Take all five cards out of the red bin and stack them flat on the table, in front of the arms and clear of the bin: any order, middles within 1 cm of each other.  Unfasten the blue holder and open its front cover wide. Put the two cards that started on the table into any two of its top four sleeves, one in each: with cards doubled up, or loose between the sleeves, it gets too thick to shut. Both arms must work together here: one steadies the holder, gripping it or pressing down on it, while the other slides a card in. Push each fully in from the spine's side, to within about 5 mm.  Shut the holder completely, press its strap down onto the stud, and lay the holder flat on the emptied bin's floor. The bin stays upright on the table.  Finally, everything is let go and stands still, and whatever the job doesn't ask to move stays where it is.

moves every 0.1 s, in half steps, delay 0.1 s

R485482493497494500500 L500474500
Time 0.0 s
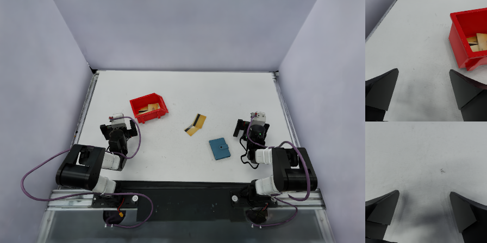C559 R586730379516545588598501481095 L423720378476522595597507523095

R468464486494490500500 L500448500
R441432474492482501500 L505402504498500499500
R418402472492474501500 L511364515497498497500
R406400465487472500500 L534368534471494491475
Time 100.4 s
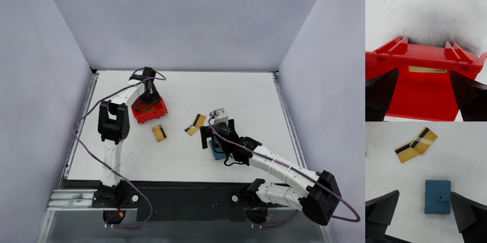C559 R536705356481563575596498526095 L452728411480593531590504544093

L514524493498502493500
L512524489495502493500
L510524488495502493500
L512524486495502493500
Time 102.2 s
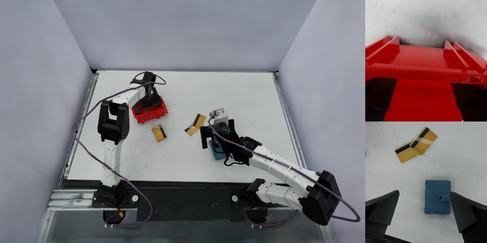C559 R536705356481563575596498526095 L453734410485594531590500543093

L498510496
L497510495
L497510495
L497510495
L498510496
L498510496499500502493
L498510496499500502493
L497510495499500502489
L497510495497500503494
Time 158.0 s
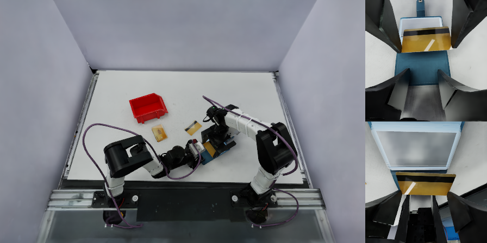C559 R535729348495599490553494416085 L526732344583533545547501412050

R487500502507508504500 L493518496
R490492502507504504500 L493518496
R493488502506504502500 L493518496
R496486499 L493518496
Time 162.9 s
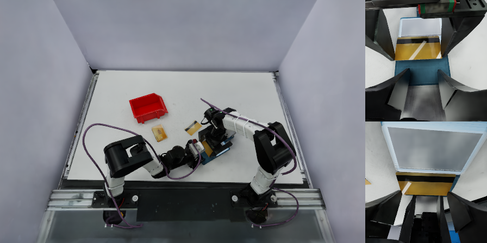C559 R532732350492600495556501417085 L526732344583533545547501412050

R506510490 L493518496
R504506493 L493518496
R502504494 L493518496
R504504495 L493518496
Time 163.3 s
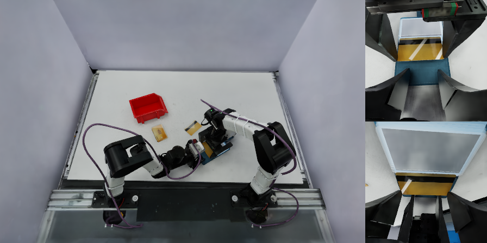C559 R532733349492600495556500417085 L526732344583533545547501412050

R504502495 L493518496
L493518496
L493518496
L493518496
R506500500 L493518496
R509500502 L493518496
R512500505 L493518496
R513500506 L493518496
R518502507 L493518496
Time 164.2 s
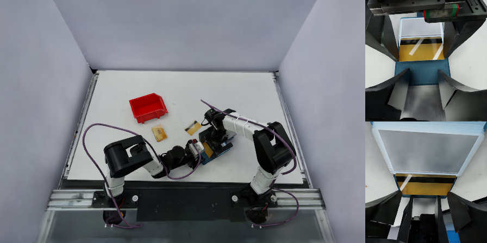C559 R533733349493600494556499417085 L526732344583533545547501412050

R516500509 L493518496
R512500505 L493518496
R507500504 L493518496
R503498503 L493518496
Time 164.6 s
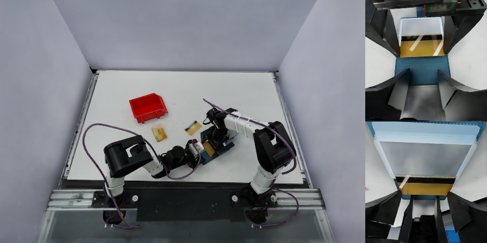C559 R535733349493600493555498417085 L526732344583533545547501412050

R503498503 L493518496
R503498503 L493518496
R503498503 L493518496
R503498503 L493518496
L493518496
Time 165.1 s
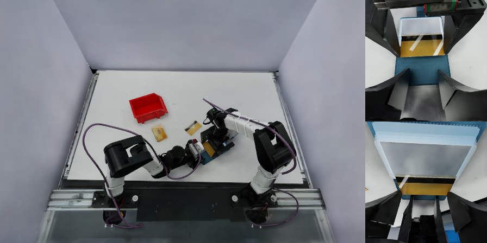C559 R535733349493600493556498417085 L526732344583533545547501412050

L493518496
L493518496
L493518496
L493518496
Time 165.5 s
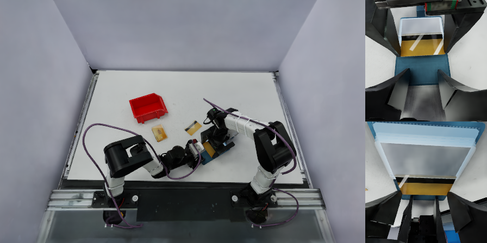C559 R535733349493600493556498417085 L526732344583533545547501412050

R508498506 L493518496
R517498511 L493518496
R521500515 L493518496
R520500514 L493518496
R515498510 L493518496
R512498510 L493518496
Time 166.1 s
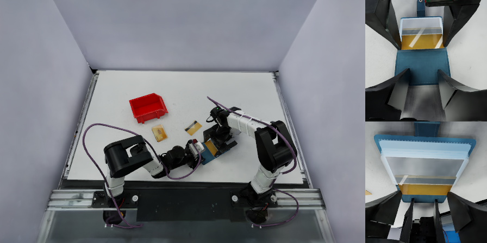C559 R538734351493600494555498416085 L526732344583533545547501412050

R514498512 L493518496
R514498512 L493518496
R511496509 L493518496496500505500
R505496507 L493518496
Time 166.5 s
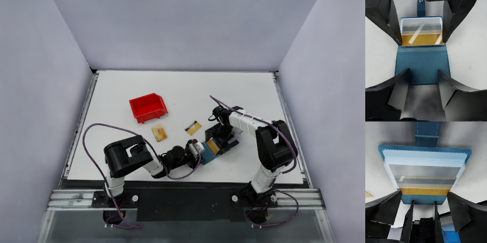C559 R541734353493600493555498417085 L526732344583533545547501412050

R502496504 L493518496496500505500
R499496504 L493518496496500505500
R499496504 L493518496496500505500
R499496504 L493518496496500505500
R499496504 L493518496496500505500
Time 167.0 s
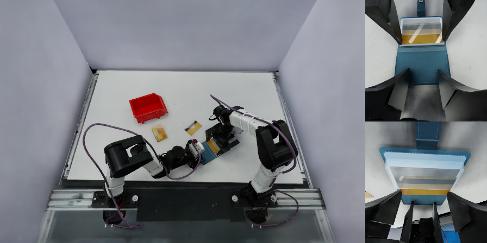C559 R541734353493600493556498417085 L526732344583533545547501412050

R499496504 L493518496496500505500
R499496504 L493518496496500505500
R499496504 L493518496498500506500
R497496503 L493518496498500506500
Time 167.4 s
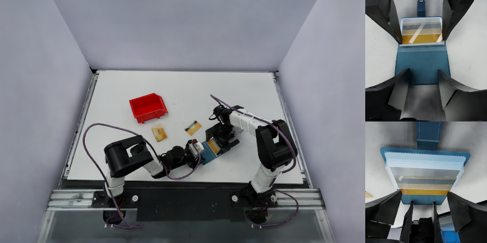C559 R541734353493600493556498417085 L526732344583533545547501412050

R497498503 L493518496496500505500
R497498503 L493518496496500505500
R496498502 L493518496498500506500
R496498502 L493518496496500507500
R496498502 L493518496496500507500
L493518496496500507500
L493518496496500505500
L493518496496500507500
L493518496496500507500
L493518496496500507500
L493518496495500506500
L493518496496500507500
L493518496496500507500
L493518496496500507500
L493518496496500507500
R499498502502500501514 L493518496496500507500
R499498502502500501510 L493518496496500507500
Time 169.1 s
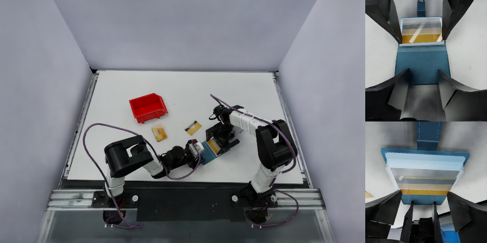C559 R541734353494600493556498417086 L526732344583533545547501412050

R499498502502500501508 L493518496496500507500
L493518496498500506500
R500486500 L493518496496500507500
R500472500 L493518496496500507500
R500460500 L493518496496500507500
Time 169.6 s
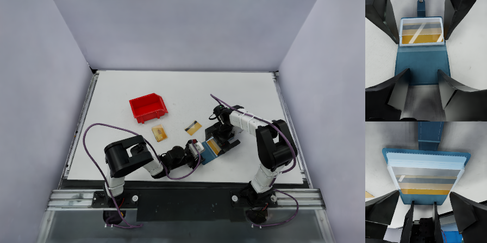C559 R541733353493600494556498417094 L526732344583533545547501412050

R500450497 L493518496496500507500
R507462495497466497494 L493518496495500506500
R511476496494434492494 L493518496495500506500
R515490497493404486495 L493518496496500507500
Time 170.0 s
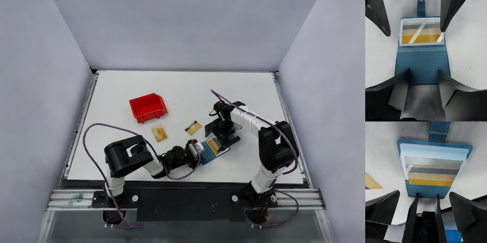C559 R540727356492600496560502420091 L526732344583533545547501412050

R524506494490386481500 L493518496496500507500
R529516485491378477500 L493518496496500507500
R529512485492372475500 L493518496496500507500
R530510489497372476500 L493518496496500507500
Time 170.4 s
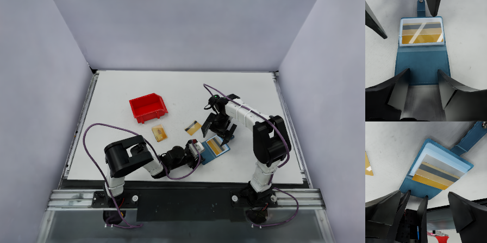C559 R540725359499600495590499456088 L526732344583533545547501412050

R529510493498370477500 L493518496496500507500
R531514495501370477500 L493518496495500506500
R530518499503370479500 L493518496496500507500
R526522504504394483500 L493518496496500507500
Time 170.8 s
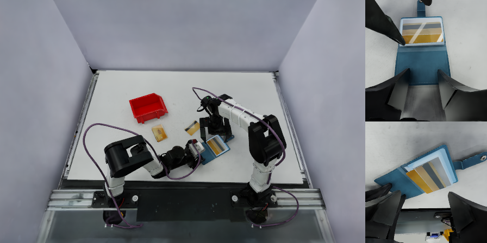C559 R541725358507600500599493512088 L526732344583533545547501412050

R524528502502418486500 L493518496496500507500
R523526501502448488500 L493518496496500507500
R519520503502468491500 L493518496496500507500
R513518500502480494500 L493518496495500506500
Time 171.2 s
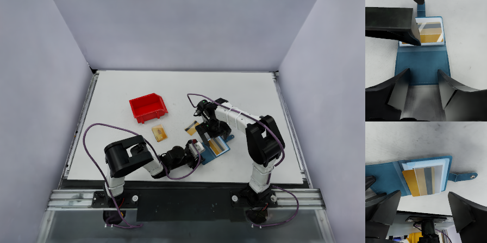C559 R543728358511599504588489546088 L526732344583533545547501412050

R510514498502486494500 L493518496496500507500
R510512495500490494500 L493518496496500507500
R511510493500492494500 L493518496496500507500
R509508492500492494500 L493518496495500506500
